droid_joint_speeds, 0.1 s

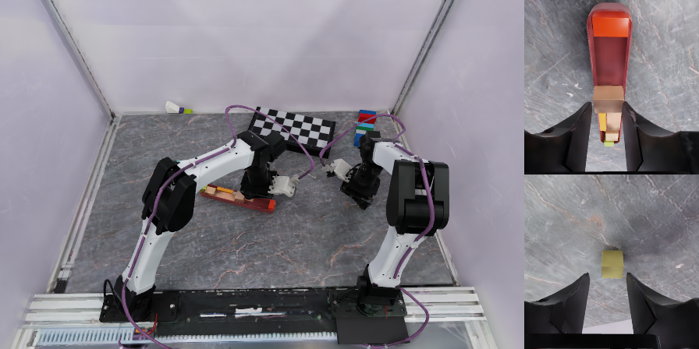R joints -5 104 68 -52 -4 -66, 306 -352 38, 3 7 -100, 88 -48 -1, 42. L joints -45 129 110 -67 4 61, 324 6 65, 0 -11 -99, -96 29 -3, 31. Camera -189 -17 906, 57 -1 -82, -2 -100 0

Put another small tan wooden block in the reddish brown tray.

[0.00, 0.01, -0.02, 0.02, 0.00, 0.00, 0.49, 0.00, 0.00, -0.02, 0.01, 0.00, 0.00, 0.77]
